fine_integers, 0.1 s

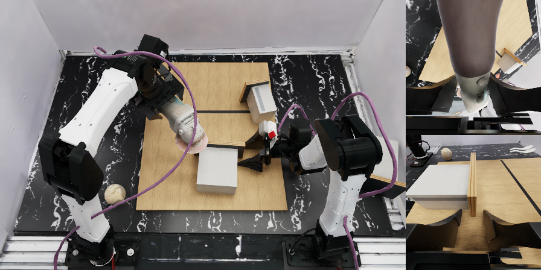R 299 -97 30, 7 99 -13, 100 -7 -1, 54. L 363 127 204, 39 -11 -92, 60 -72 34, 75. Camera -185 28 953, 51 0 -86, 0 -100 0
29906,-9693,2957,-13604,-12566,-11876,5392,36335,12690,20396,26639,10247,4817,7457

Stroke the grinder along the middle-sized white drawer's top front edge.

29996,-9790,3132,-13555,-12644,-11990,5432,38904,8475,21793,25553,11477,6499,3325
